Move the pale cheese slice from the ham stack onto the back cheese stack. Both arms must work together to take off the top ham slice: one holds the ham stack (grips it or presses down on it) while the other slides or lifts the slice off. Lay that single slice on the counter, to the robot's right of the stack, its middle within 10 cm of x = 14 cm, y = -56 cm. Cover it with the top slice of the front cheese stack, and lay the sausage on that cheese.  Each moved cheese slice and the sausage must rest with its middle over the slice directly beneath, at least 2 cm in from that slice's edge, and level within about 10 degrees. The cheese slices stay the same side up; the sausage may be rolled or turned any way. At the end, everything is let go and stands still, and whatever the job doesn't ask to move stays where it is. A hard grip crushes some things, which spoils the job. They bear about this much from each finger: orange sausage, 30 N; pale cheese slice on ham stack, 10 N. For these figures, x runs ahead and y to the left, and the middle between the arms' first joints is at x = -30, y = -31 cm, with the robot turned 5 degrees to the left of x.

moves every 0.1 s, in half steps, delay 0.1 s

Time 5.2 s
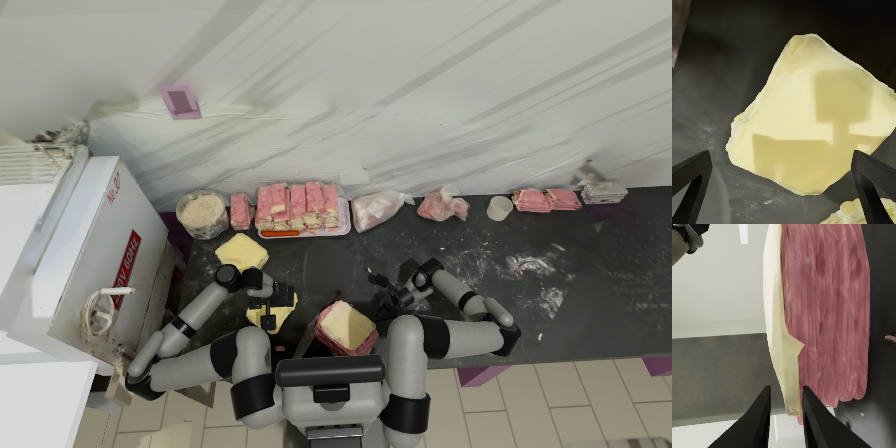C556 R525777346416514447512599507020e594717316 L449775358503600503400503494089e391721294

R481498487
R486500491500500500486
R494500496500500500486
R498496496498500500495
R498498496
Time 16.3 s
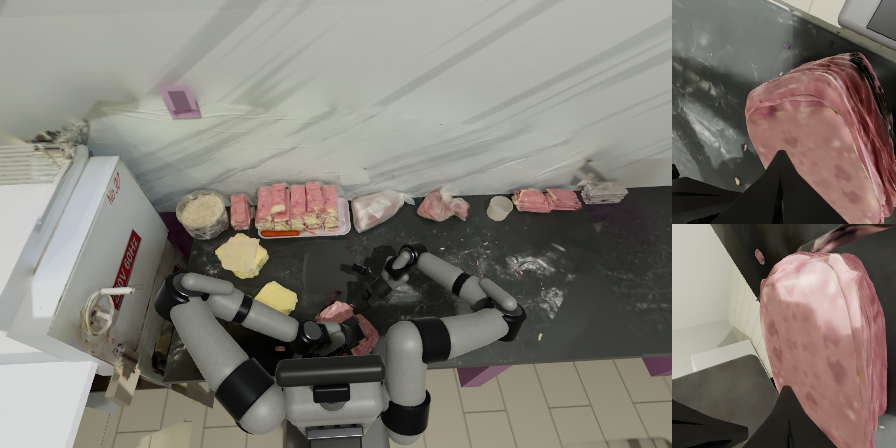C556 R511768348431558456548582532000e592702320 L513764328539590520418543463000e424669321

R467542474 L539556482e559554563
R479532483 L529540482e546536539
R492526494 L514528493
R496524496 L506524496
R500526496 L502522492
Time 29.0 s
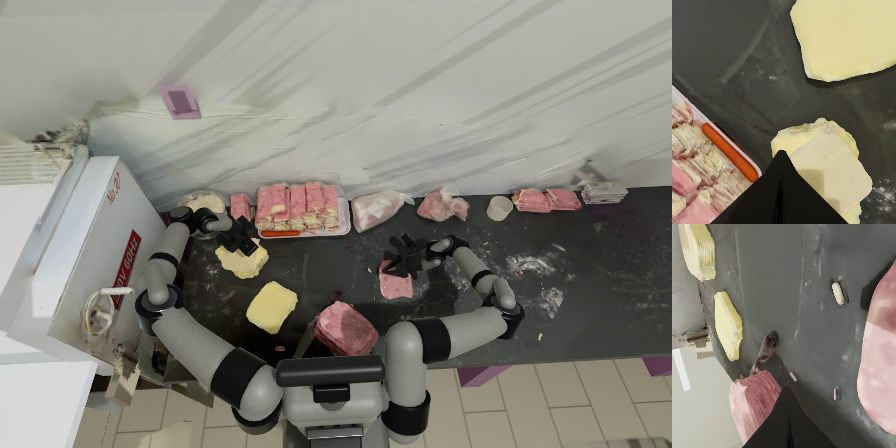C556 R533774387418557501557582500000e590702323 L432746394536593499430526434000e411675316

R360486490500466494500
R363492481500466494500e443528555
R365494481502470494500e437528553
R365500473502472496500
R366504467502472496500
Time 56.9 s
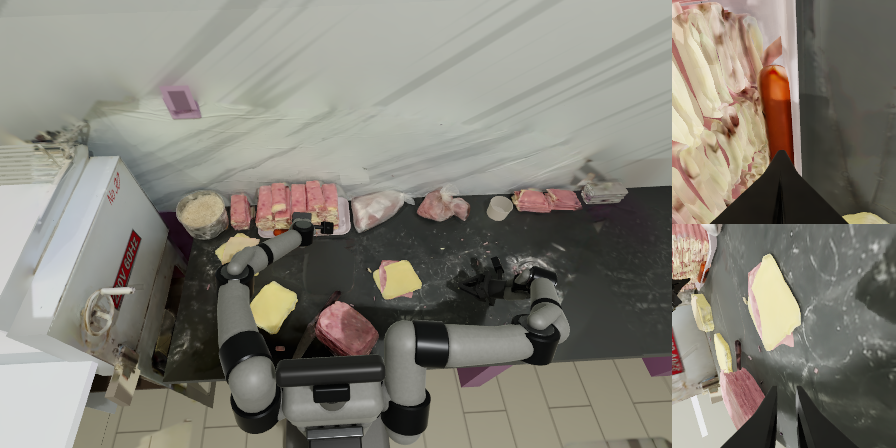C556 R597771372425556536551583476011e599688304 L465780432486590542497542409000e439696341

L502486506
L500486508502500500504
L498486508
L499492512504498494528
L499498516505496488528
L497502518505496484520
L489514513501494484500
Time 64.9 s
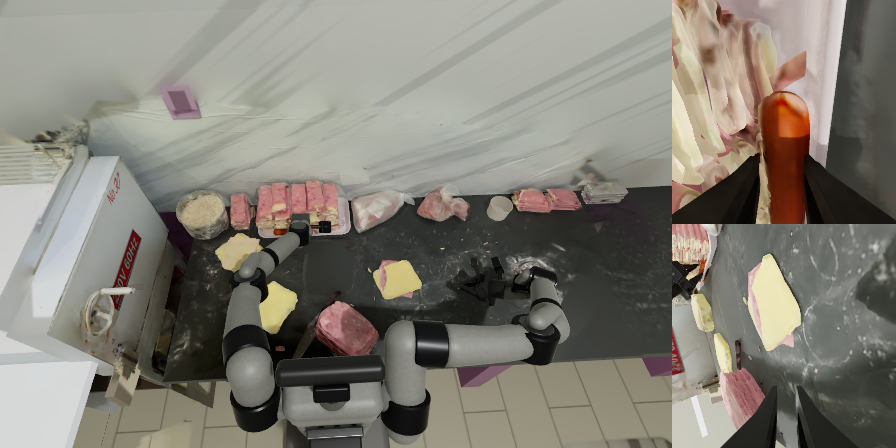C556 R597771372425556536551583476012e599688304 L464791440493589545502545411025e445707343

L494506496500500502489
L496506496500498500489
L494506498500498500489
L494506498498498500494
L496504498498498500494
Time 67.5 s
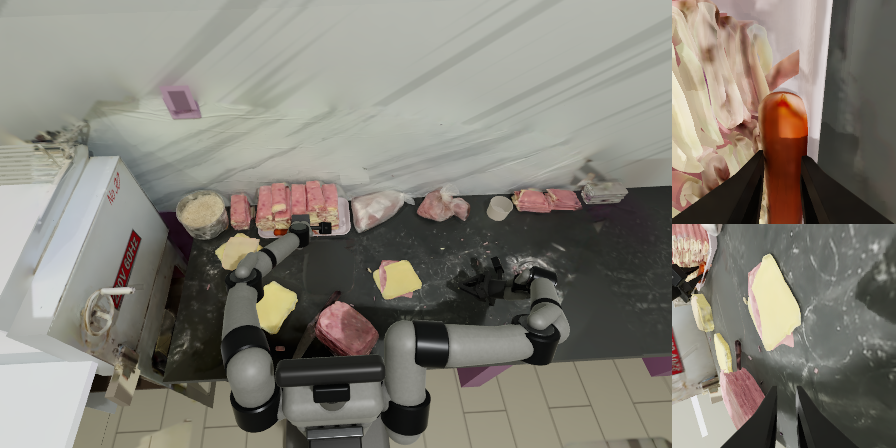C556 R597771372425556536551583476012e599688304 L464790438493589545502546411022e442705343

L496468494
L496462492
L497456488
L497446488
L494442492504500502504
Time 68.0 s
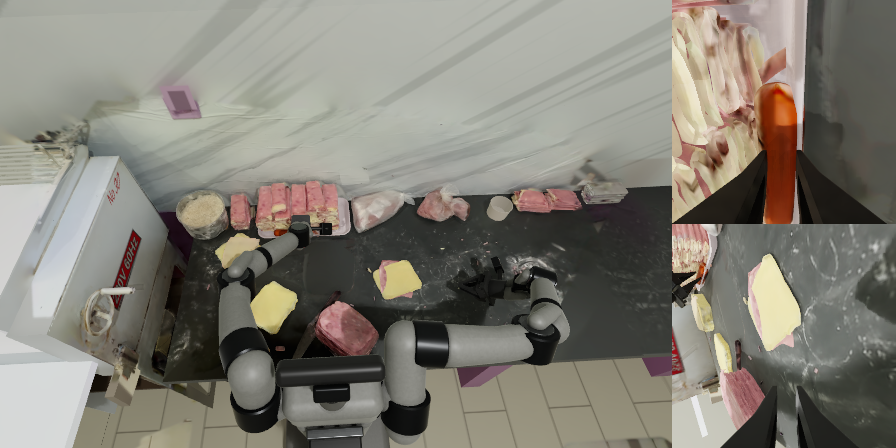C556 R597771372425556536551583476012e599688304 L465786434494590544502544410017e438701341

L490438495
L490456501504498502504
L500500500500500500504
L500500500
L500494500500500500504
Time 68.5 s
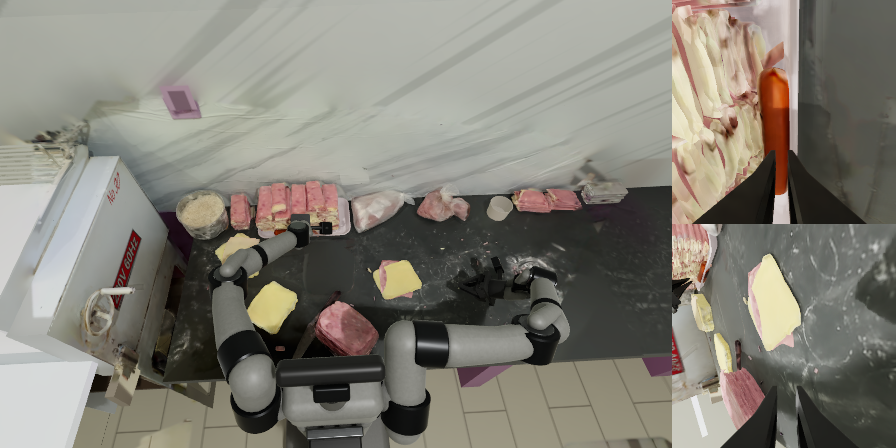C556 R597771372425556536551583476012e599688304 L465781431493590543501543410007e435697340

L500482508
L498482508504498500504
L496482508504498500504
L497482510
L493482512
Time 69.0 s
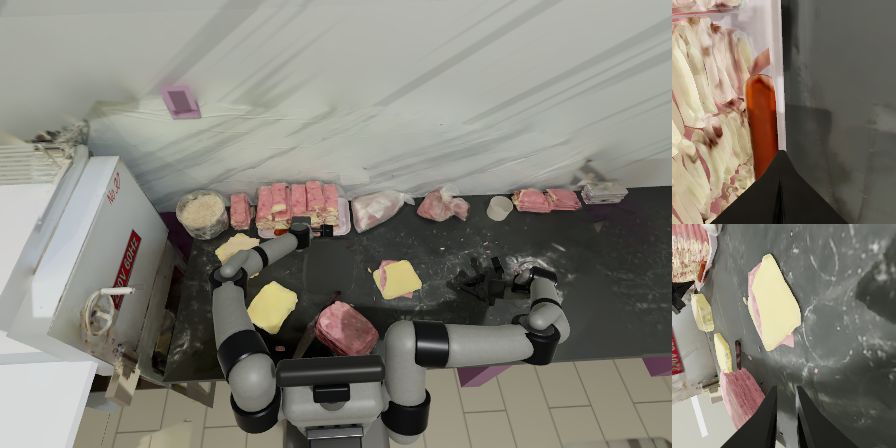C556 R597771372425556536551583476012e599688304 L466782430494590542501542409000e435698340

L496484508
L498488506
L498492506
L500496502
hold
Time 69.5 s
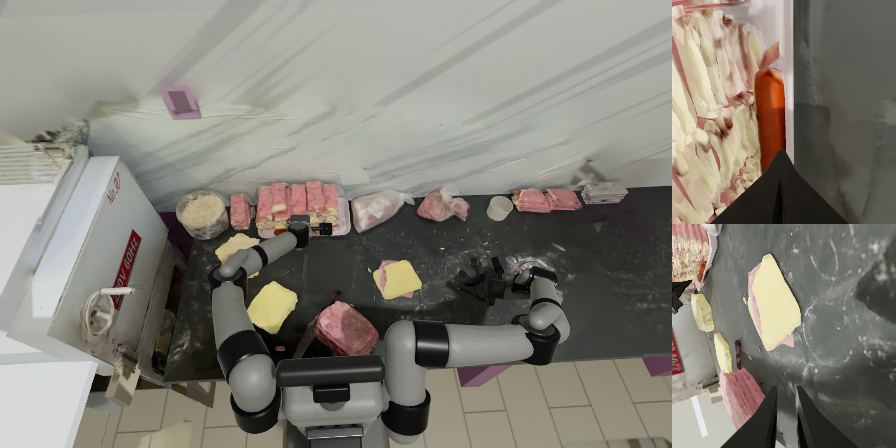C556 R597771372425556536551583476012e599688304 L465780431493590543501543410000e435697340

hold
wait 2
L493506510500502506528
L485510517499502510528
L483516521499504514519
L491522516497504512500
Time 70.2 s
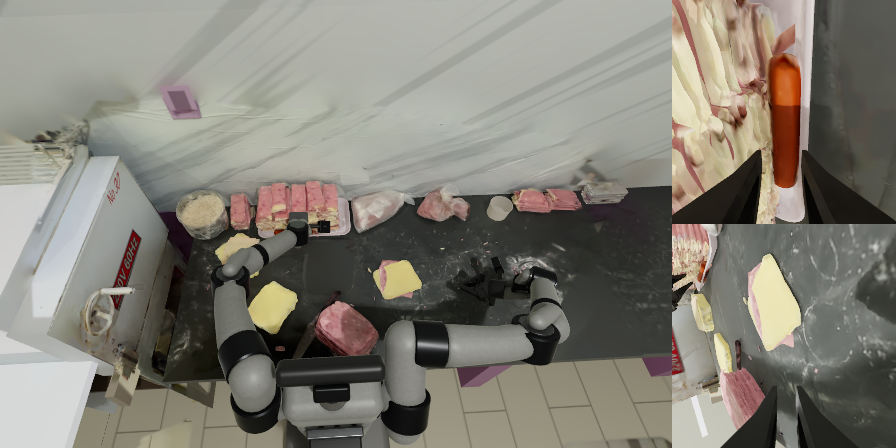C556 R597771372425556536551583476012e599688304 L462780434489589545500545411026e437697341

L499528512498504508500
L506532508
L508524500
L508514498
L506506498
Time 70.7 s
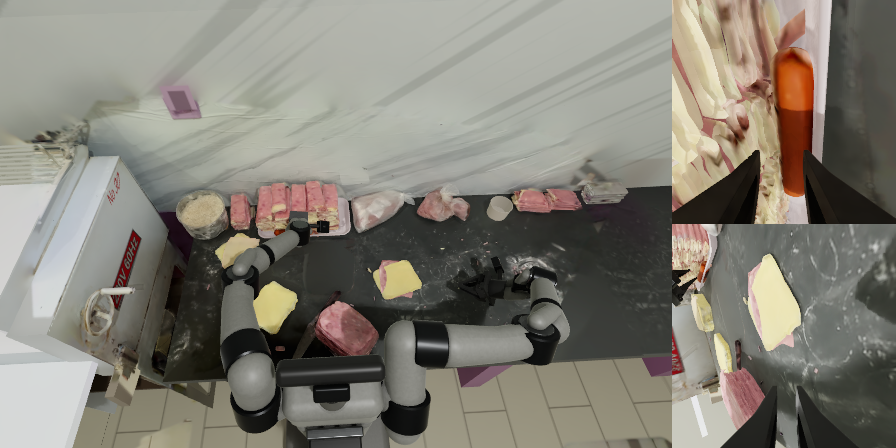C556 R597771372425556536551583476012e599688304 L461783437485588545497545411027e441700342

L504506496
L504508496
L502508496
L504506496
L504504498
hold
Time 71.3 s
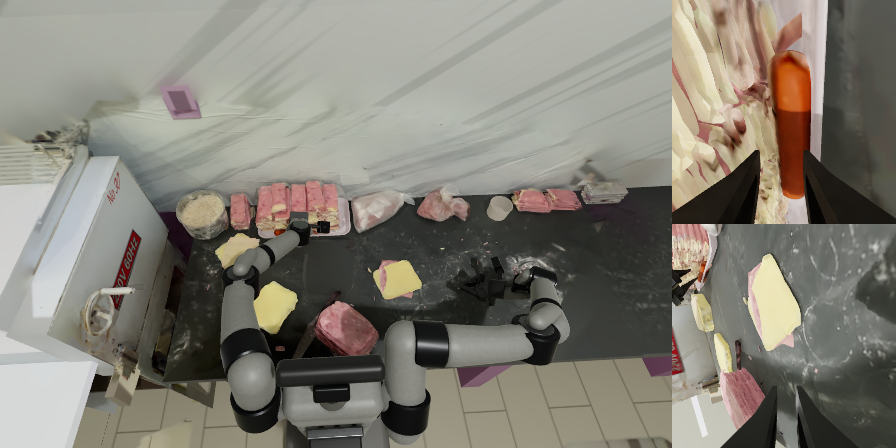C556 R597771372425556536551583476012e599688304 L461784437485588545496545411027e441700342

hold
hold
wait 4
L502502498500500496500
L506502498500500492500
L506502498501500488500
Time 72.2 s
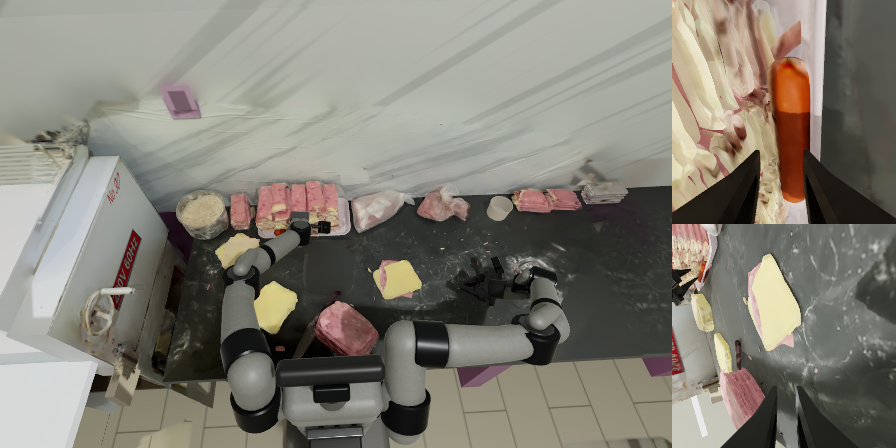C556 R597771372425556536551583476012e599688304 L462784437487589544496544410027e441701342

L506504500501500486500
L504510502501498490500
L502518504
L502520502
L506516500
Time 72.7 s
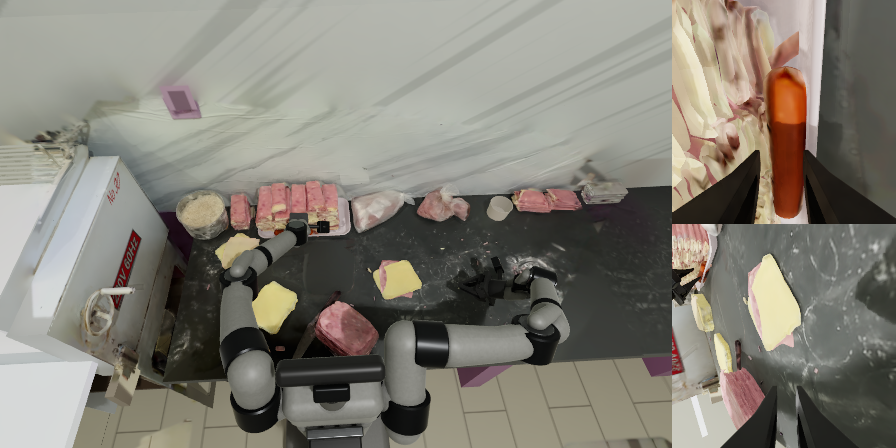C556 R597771372425556536551583476012e599688304 L463786437493590544500544410027e440702342

L504512502
L504514502
L504512500
L504508498
L504506498
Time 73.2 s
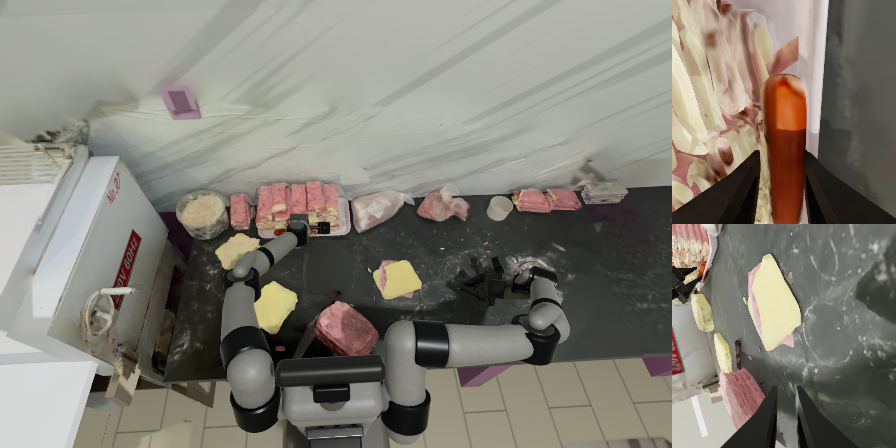C556 R597771372425556536551583476012e599688304 L463789438493589544500544410027e441704342

L504506498
L504504498
L504504498
L504504498
L502502498
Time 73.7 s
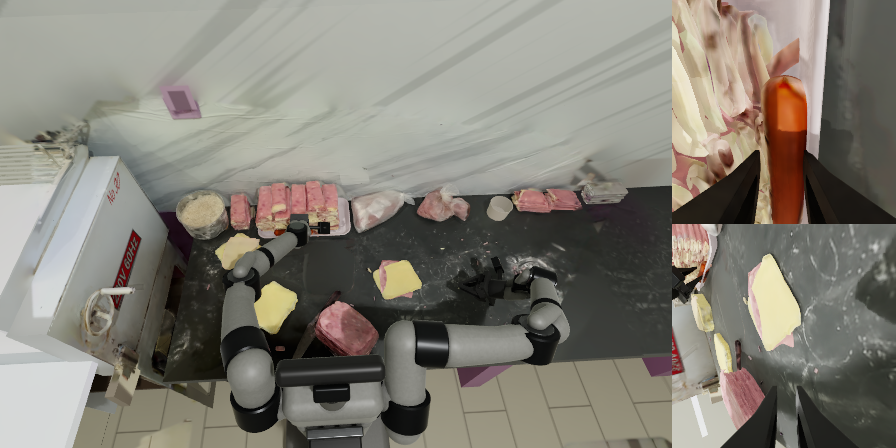C556 R597771372425556536551583476012e599688304 L463789438493589545500545411027e441704342

hold
hold
L500506502
L500512508
L502516508
L500518508
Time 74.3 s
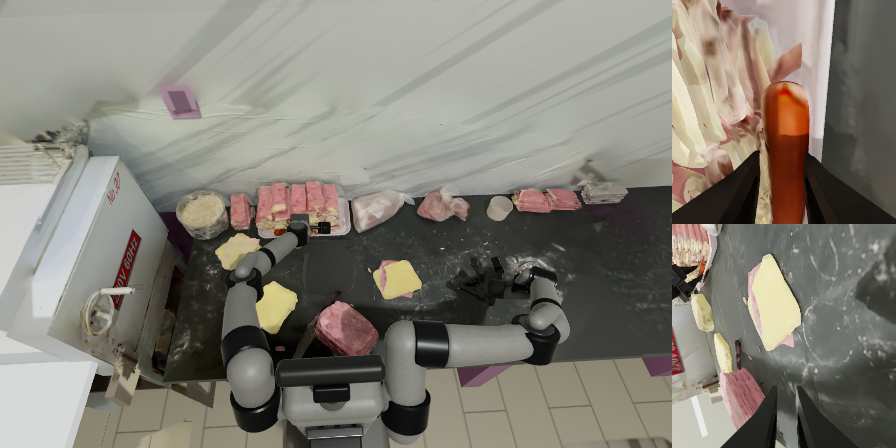C556 R597771372425556536551583476012e599688304 L464790439493589545500545411026e442705343

L498512504
L498510500
L498508496
L498508494
L496508494500500500494
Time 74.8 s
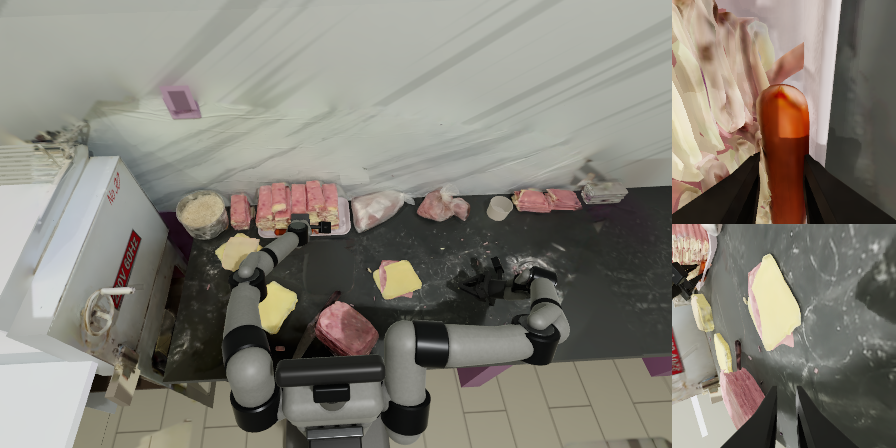C556 R597771372425556536551583476012e599688304 L464791440494589545500545411026e444706343

L494508494500500502494
L494508494498500502488
L496506496498500500488
L494506496498500500488
L496504496498500500494
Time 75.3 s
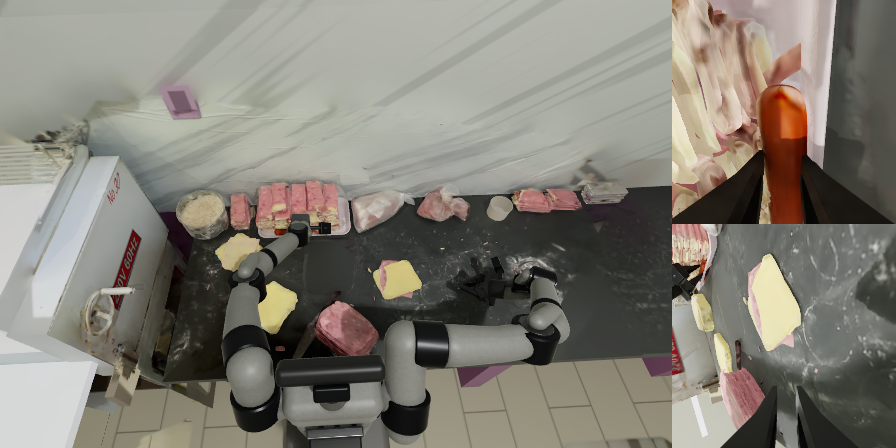C556 R597771372425556536551583476012e599688304 L464791440494589546500546411022e444707343

L496504496498500500494
L496504496498498500494
L496504496498498500504
L498504496
L498504496
L498504496
L498504498
L498504498
L500504496
L500504496
L500504496
L498504498
L498504498
L500504496
L500502498
L500500498
L500498498
L500496498
L498496500
L498494500
L500494502
L498496502
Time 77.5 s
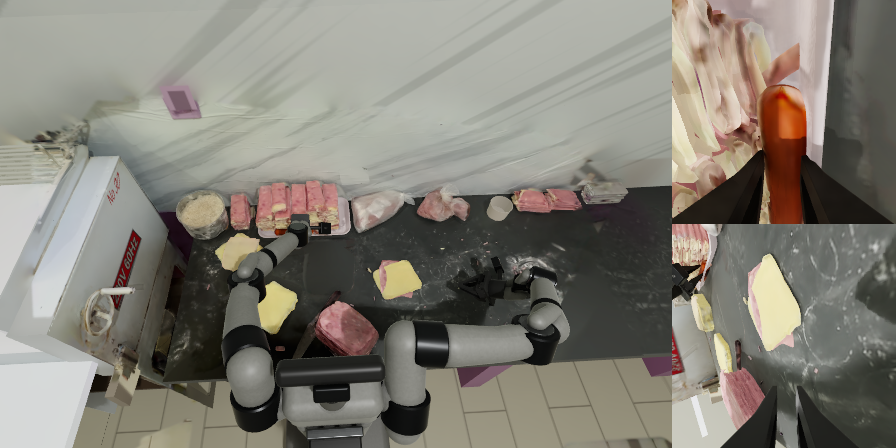C556 R597771372425556536551583476012e599688304 L464791440494589545500545411022e443706343

L502494502
L500494502
L502496502
L502494502
L500494502
L502494502
L500494502
L502494502
L500496502
L502494502
L502494502
L502496502
L502496502
L502496502
L502494502
L500494502
L500496502
L502496502
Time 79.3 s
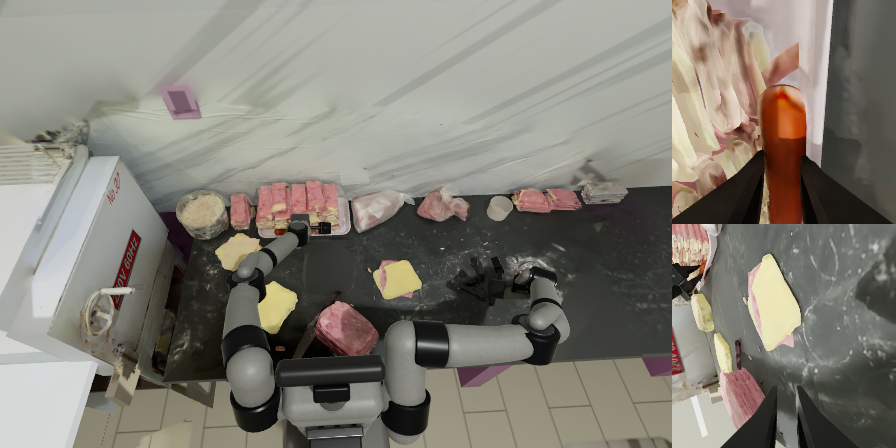C556 R597771372425556536551583476012e599688304 L464791440494589544500544410022e443706343

L500496502
L500496502
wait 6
L500500502
L498504500
L500504500502502500514
hold
L498506498
L498506496500500502496
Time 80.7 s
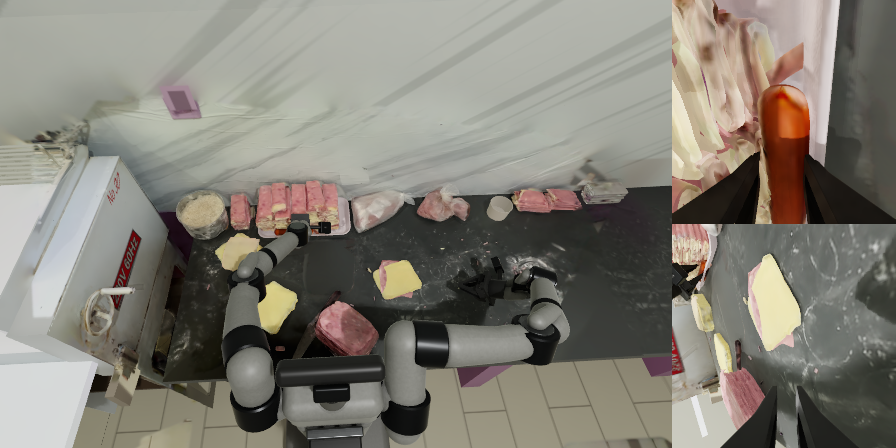C556 R597771372425556536551583476012e599688304 L464791440494589545500545411026e443706343

L498506496
L500506496
L500506498
L500504498
L500504498
L500508500500500498500
L502514502502500496500
L504512500
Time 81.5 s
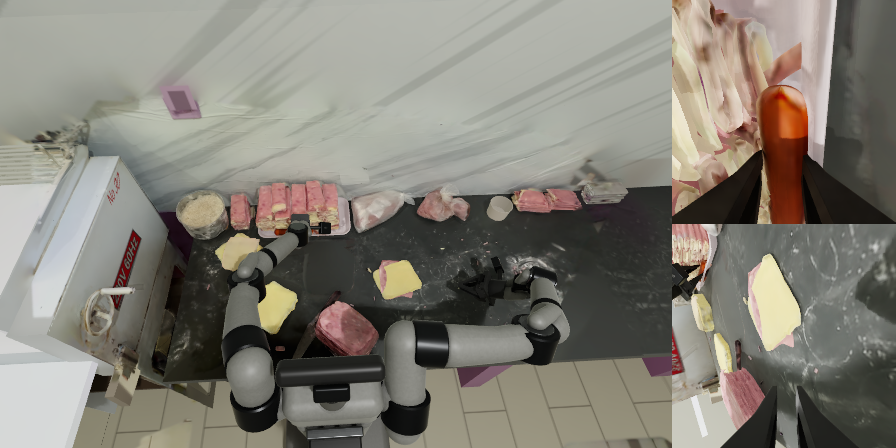C556 R597771372425556536551583476012e599688304 L464791440494589545500545411024e443706343

L502510498
L500508498500500498494
L500508498500500498494
L502508498500500498488
L502508498500500498494
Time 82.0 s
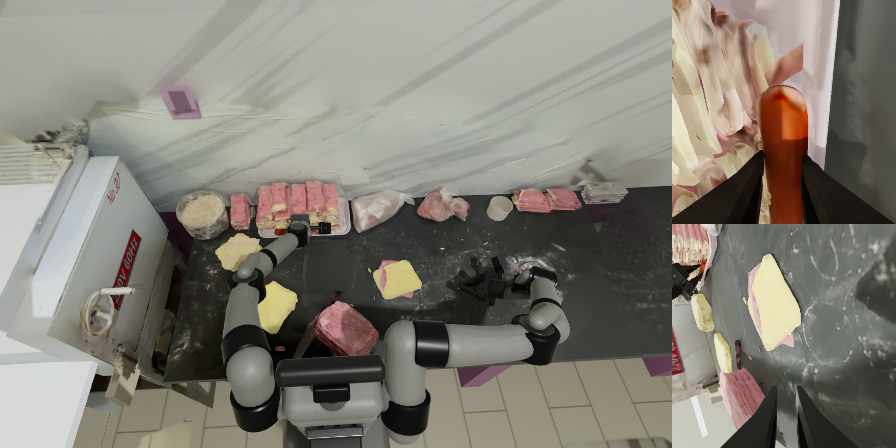C556 R597771372425556536551583476012e599688304 L464792440494589546500546411022e443707343

L502508498500500498494
L502508498500500498494
L502508498500500498504
L502508498
L500508498
L502508498
L502508498
L502508498
L500508498
L502508498
L502508498
L502508498
L502508498
L500508498
L500506498
L502504498
L502500498
L498498498
L498496500
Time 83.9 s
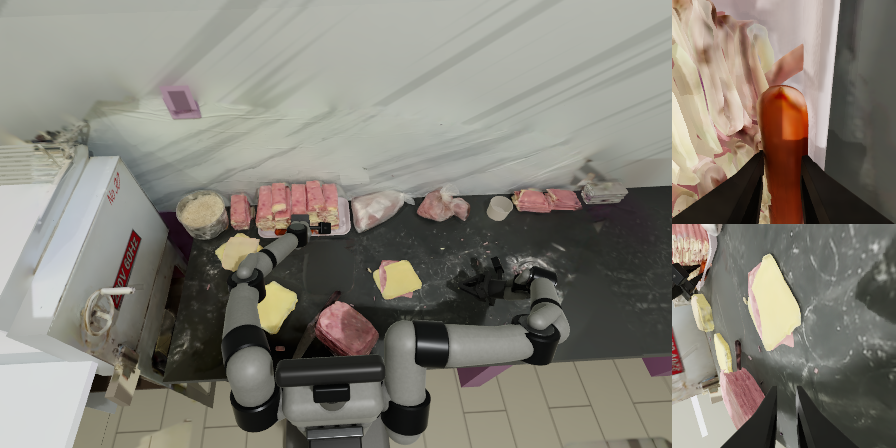C556 R597771372425556536551583476012e599688304 L464792440495588546500546411022e443707343

L498494500
L498492502
L498490502
L498492502
L498492502
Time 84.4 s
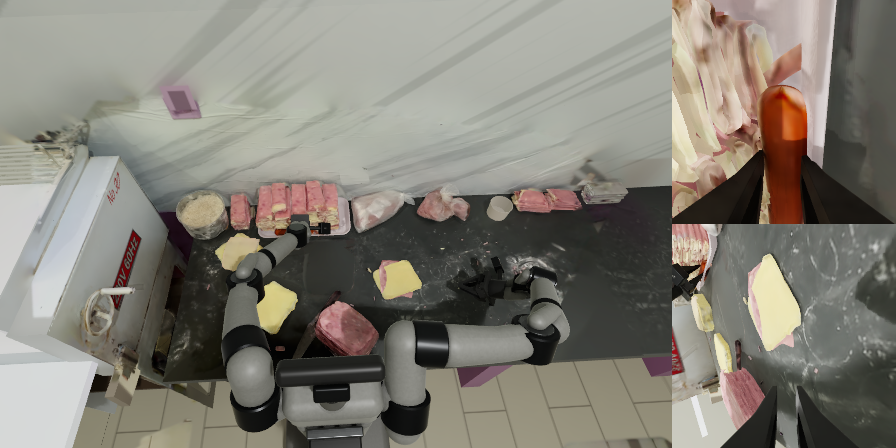C556 R597771372425556536551583476012e599688304 L464791440495589546500546411022e442707343

L498492504
L498492504
L500492502
L500492502
L500494504
L498494504
L502494504
L502496502
L500496502
L500496502
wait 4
L500496500
L500494498
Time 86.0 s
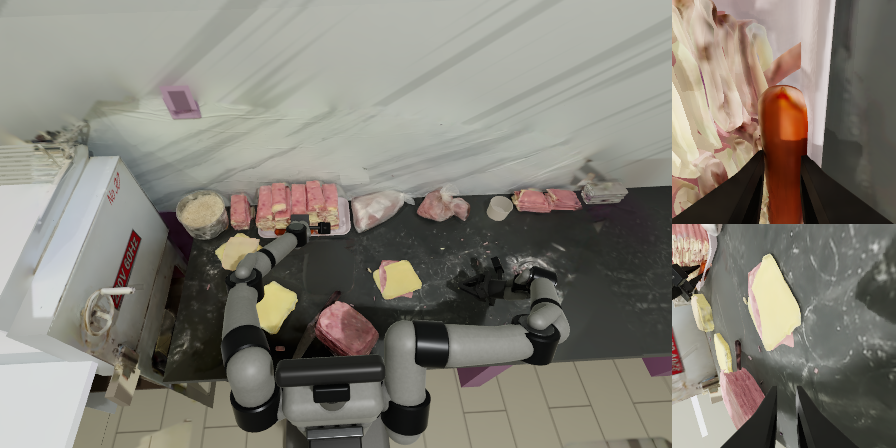C556 R597771372425556536551583476012e599688304 L464791440496589546501546411022e442706343

L500494498504500500500
L502492498
L502496500
hold
hold
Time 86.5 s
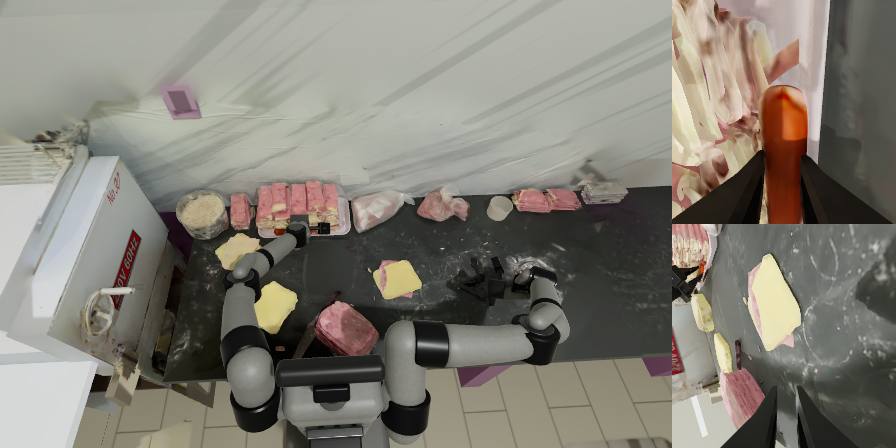C556 R597771372425556536551583476012e599688304 L464790439495588546501547412022e441706342

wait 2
L502502502
L502506502500502502500
L502508502498502500500
L502512502
L500512500
L502512498
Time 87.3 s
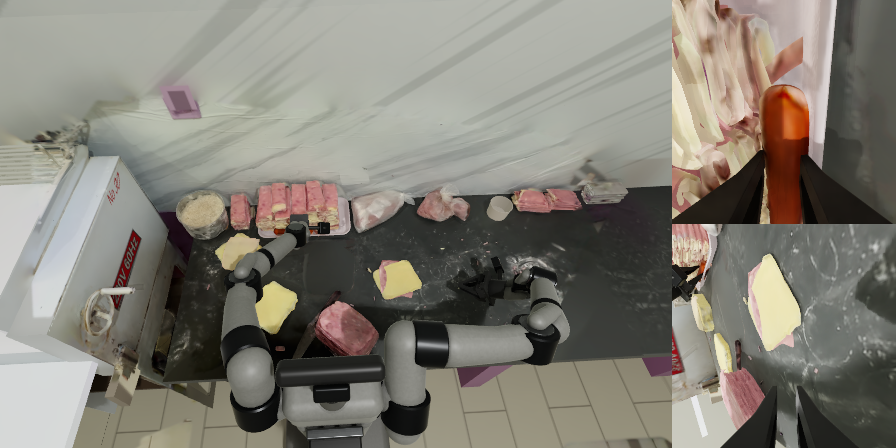C556 R597771372425556536551583476012e599688304 L463791440495588547501547412021e442706343

L502512498
L502510498
L502510496
L502508496
L502508496
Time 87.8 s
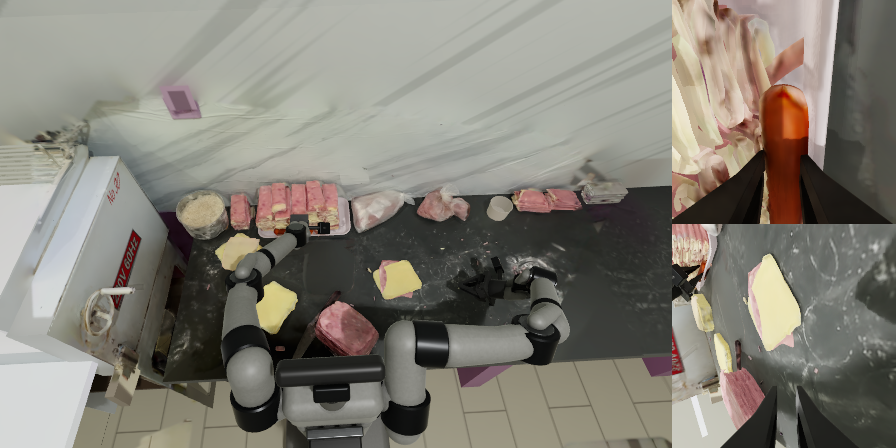C556 R597771372425556536551583476012e599688304 L463791440495588547501547412021e442706343

L502508496
L502508496
L502508496
L500508496
L502508496
L502508496
L502508496
L500508496
L502506498498500500514
L502504498
hold
L502504496498500500496
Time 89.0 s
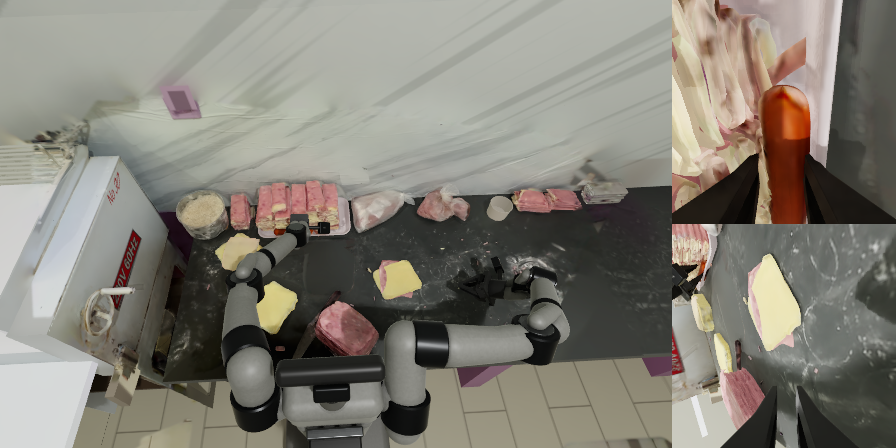C556 R597771372425556536551583476012e599688304 L463791440495588547500547412026e442706343

L502504496
L502504496
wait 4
L502504498498498498500
L502504500
L502506498498498496500
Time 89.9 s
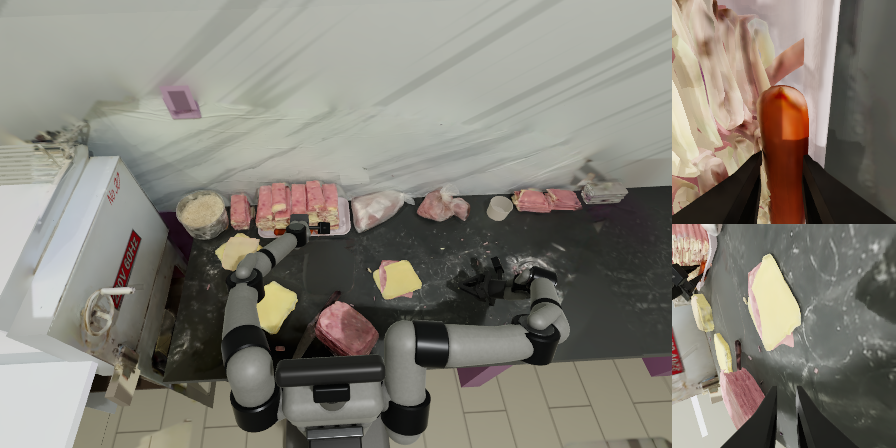C556 R597771372425556536551583476012e599688304 L464791440495589546501546411024e442707343

L500504498
L500504498
L498504500500500500495
L498504498500500500495
L498504498500500500494
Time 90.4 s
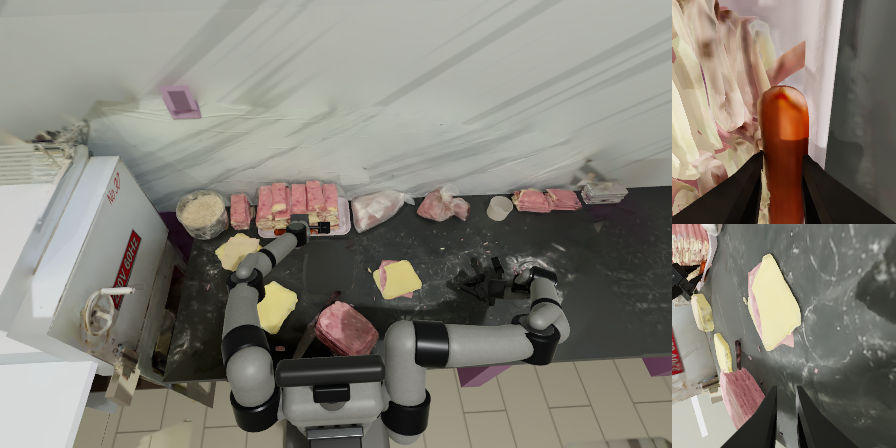C556 R597771372425556536551583476012e599688304 L464791440496589546502546411023e443707343

L498502500500500498507
hold
hold
hold
hold
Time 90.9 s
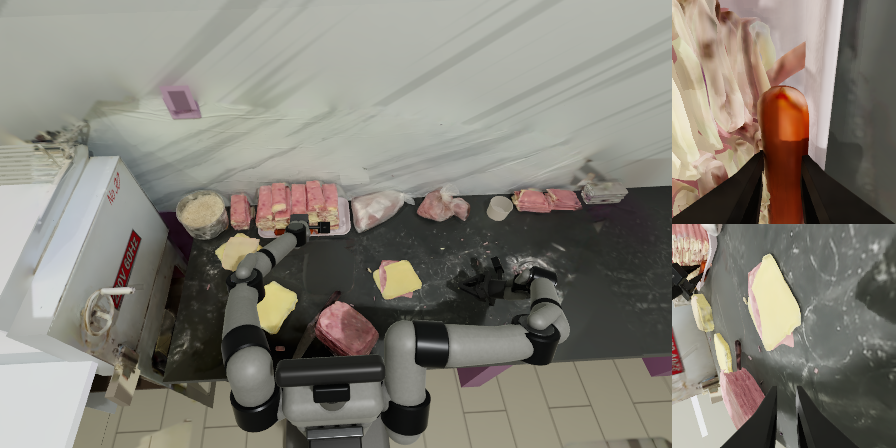C556 R597771372425556536551583476012e599688304 L464792440496589546502546411023e443707343

hold
L500500498
L500496498500500502500
L498494498
L500490500502500504500
L500488500
L500486500504500504500
L500484502
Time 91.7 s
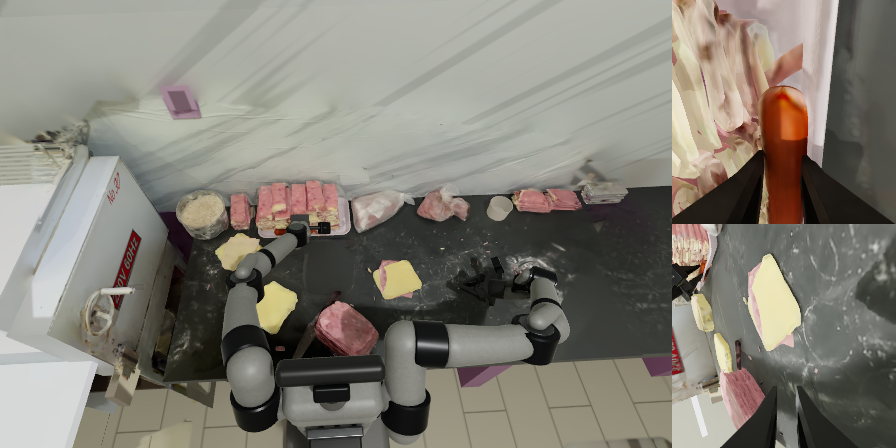C556 R597771372425556536551583476012e599688304 L464791440495589546502546411022e442707343

L498484502
L498486502
L498488502
L498488504
L498490504
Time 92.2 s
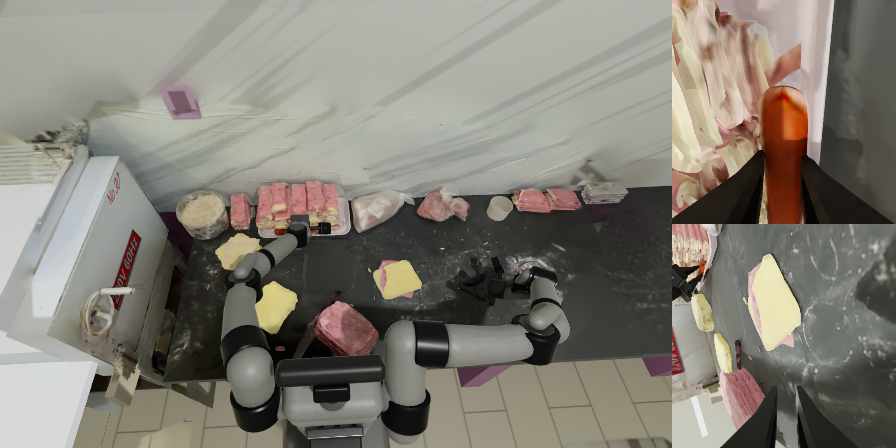C556 R597771372425556536551583476012e599688304 L464790439495588547501547412022e441706343

L498490504
L498492504
L498492504
L498494504
L498496504
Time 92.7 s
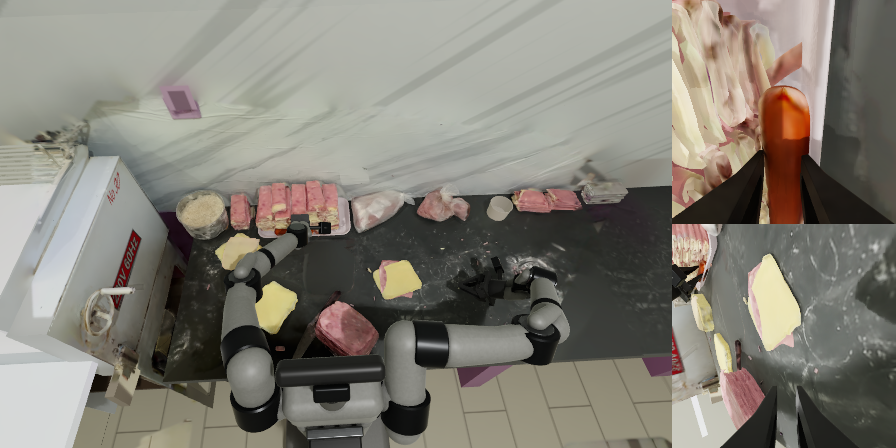C556 R597771372425556536551583476012e599688304 L464790439495588547501547412022e441706343

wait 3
L502496500502500502500
L500496498
L500494498
L500494498502500502500
L498494498
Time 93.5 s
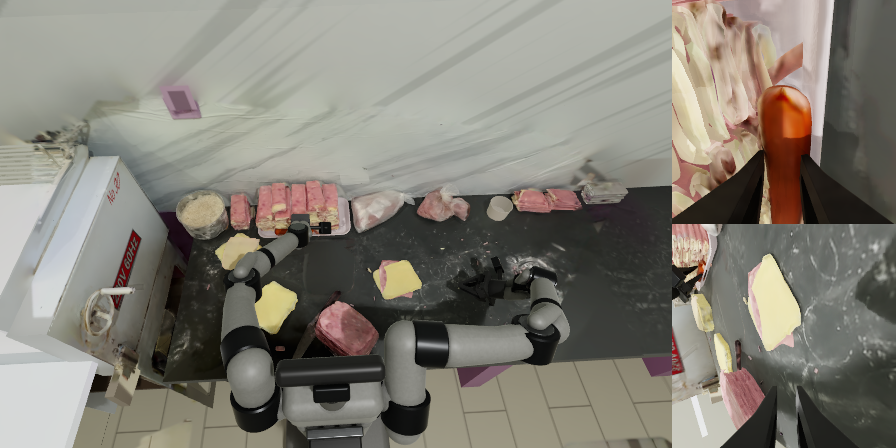C556 R597771372425556536551583476012e599688304 L464789439493588547500547412022e441705342

L500494498504500500500
L498496500
L496498502
L496500500500500500494
L498502500500500500495
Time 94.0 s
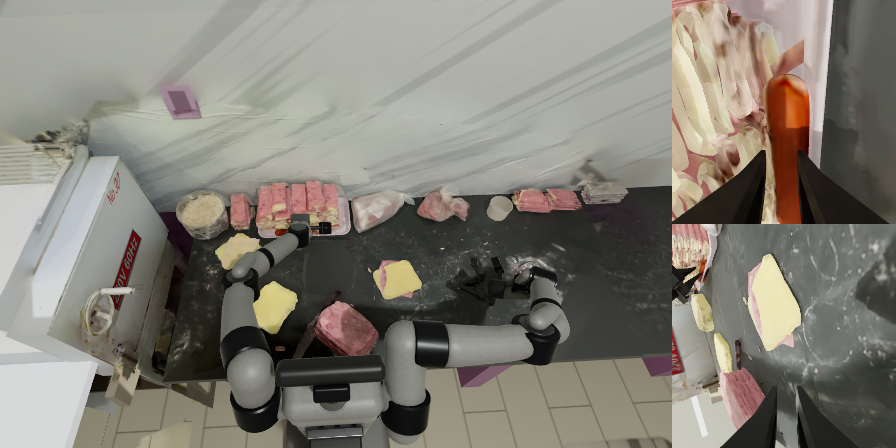C556 R597771372425556536551583476012e599688304 L464788438493587548500548412018e440704342

L498502500500500500494
L500502500500500500495
L500502500500500500495
L502502498500500500495
L500508500500500500495
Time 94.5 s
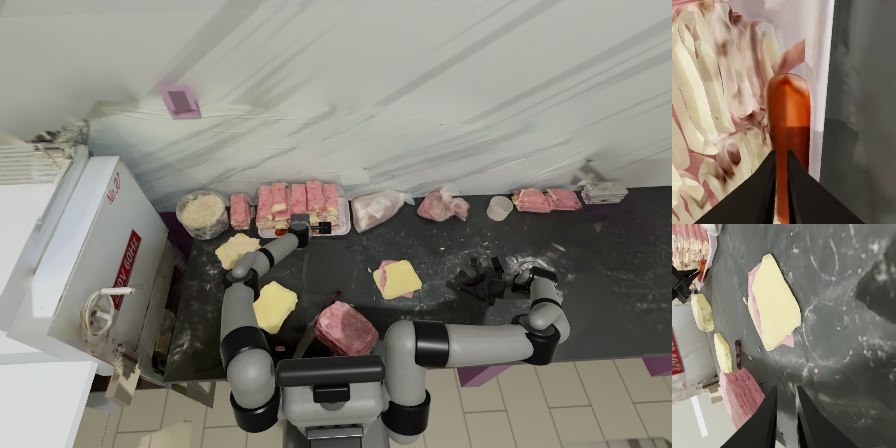C556 R597771372425556536551583476012e599688304 L464788439493587548500548413004e440704342

L500512502498500498500
L498514506496500496500
L504520502494500496500
L502522500494500496500
L502526498494500496500
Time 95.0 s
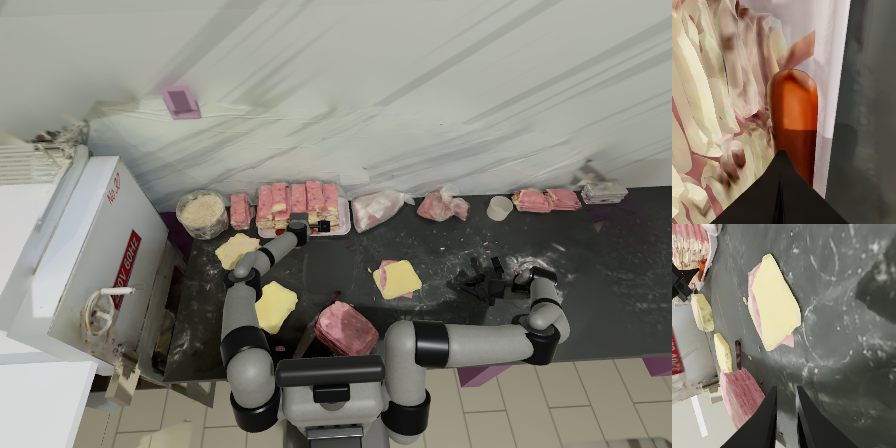C556 R597771372425556536551583476012e599688304 L463788440494588548501548412000e441705343

L500526496494500496525
L500500500500500500525
L500500500500500500517
L500500500500500500507
L500504502
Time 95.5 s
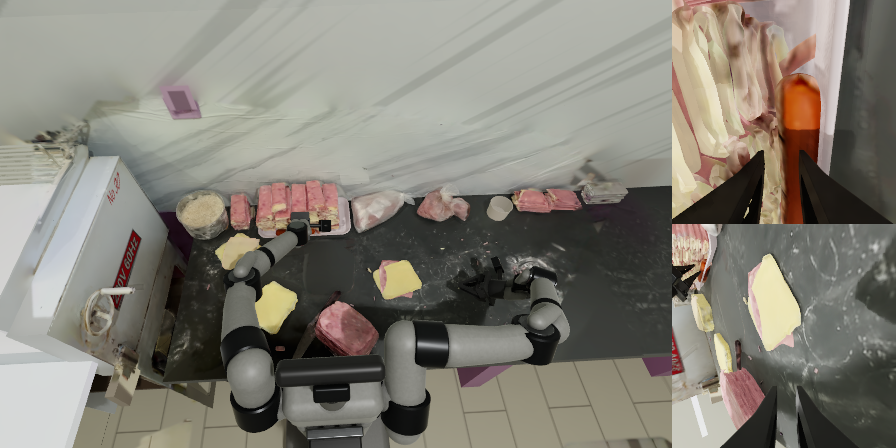C556 R597771372425556536551583476012e599688304 L465787440495588548501548412022e441704343

L498504500
hold
L498504500
L494498494498500498506
L493490488498500498506
L491484483496498498505
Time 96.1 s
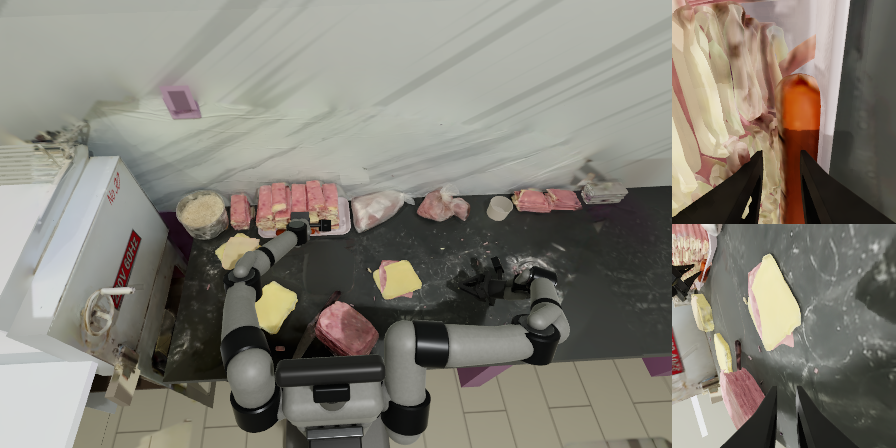C556 R597771372425556536551583476012e599688304 L465787440496588547502547412025e441704343

L491480485
L494484494
L496492498
L496498498
hold
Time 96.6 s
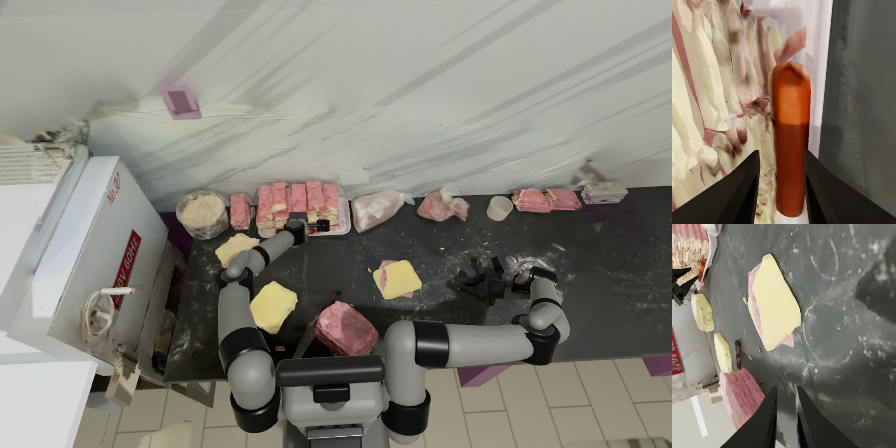C556 R597771372425556536551583476012e599688304 L464785437497589546503546411028e438702341

hold
hold
hold
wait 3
L508506500498500502500
L516512501496498506500
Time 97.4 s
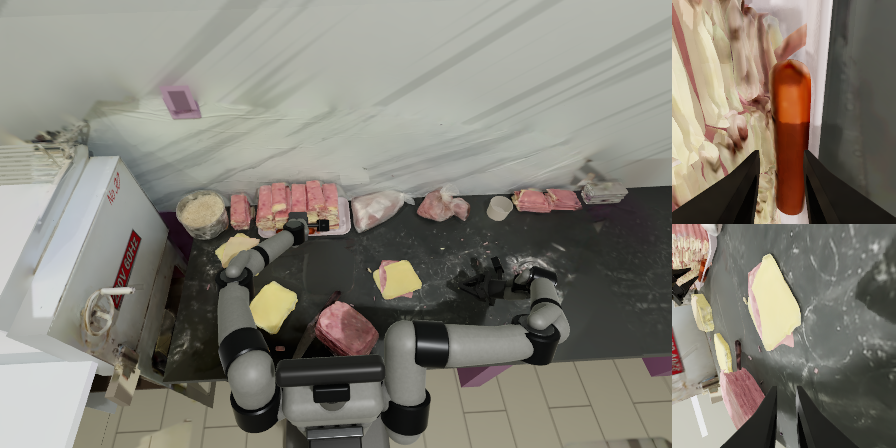C556 R597771372425556536551583476012e599688304 L463784437497589546503546411028e437701341

L518518503
L518522503
L506528500
L498528500
L500516500
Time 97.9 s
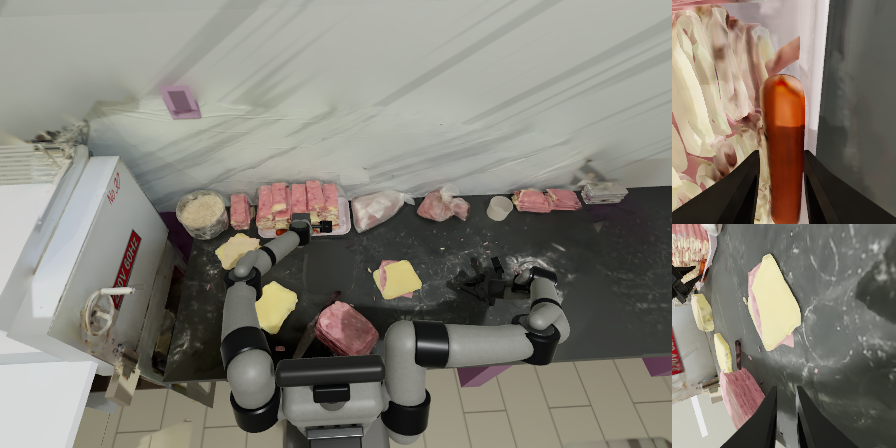C556 R597771372425556536551583476012e599688304 L465788438493589544503545411028e442704343

L508510498
L508510496
L508510496
L508510496
L508510498
L508508496
L506506496
L502504498
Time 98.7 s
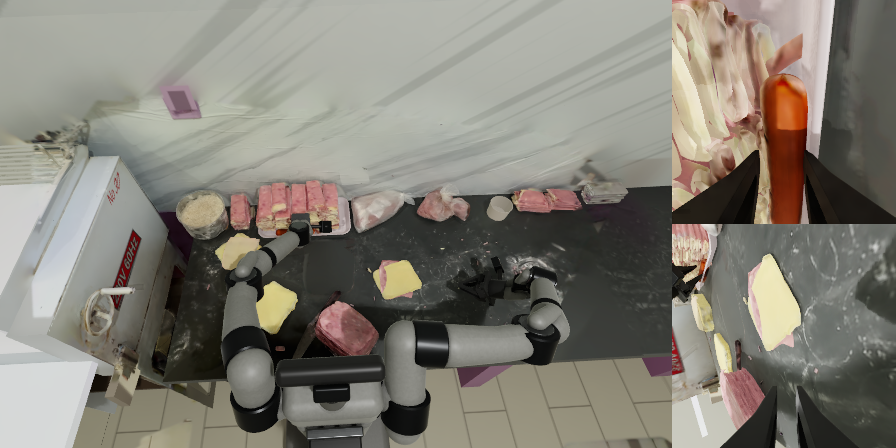C556 R597771372425556536551583476012e599688304 L465789439493589545503545411028e443705343

L502504498
L500504498
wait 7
L500508502
L500512506
L502514508
L499514510
L500510506
L500506504
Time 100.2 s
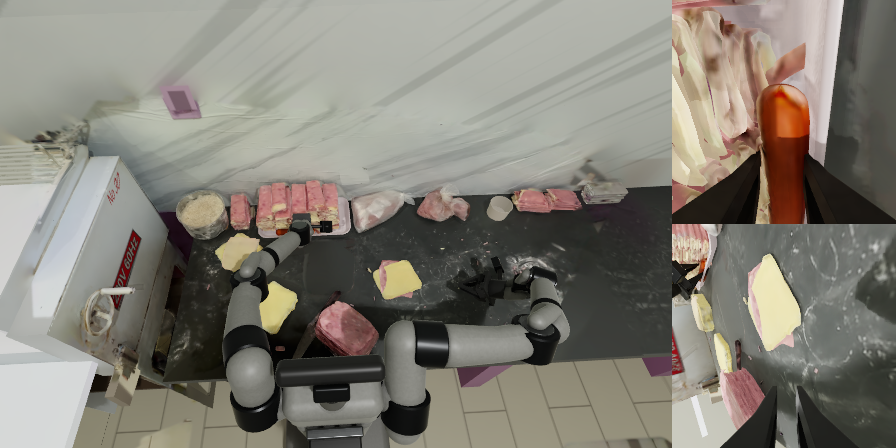C556 R597771372425556536551583476012e599688304 L465791440494589545503545411026e445706343

L498504500500500500496
L498504498
L496504498502500500495
L496502498502500500492
L496502498500498500495
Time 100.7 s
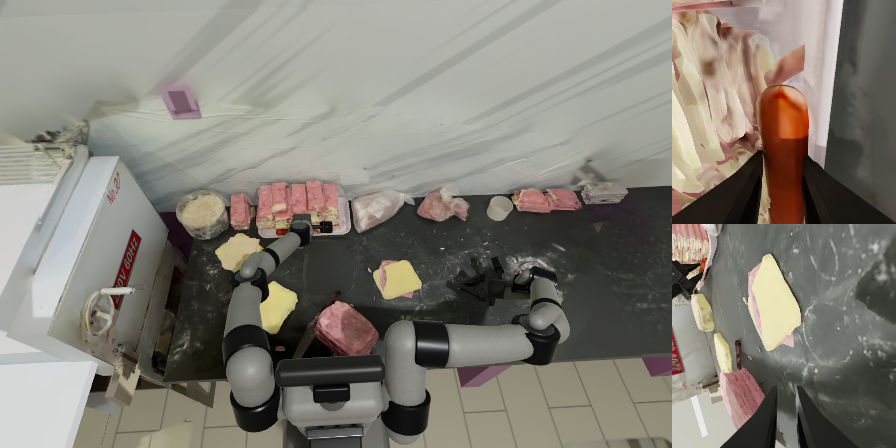C556 R597771372425556536551583476012e599688304 L465792440494589545502546411023e445707343

L494502500498498500492
L494502500498498500495
L496500498498498500495
L496500498500498500506
hold
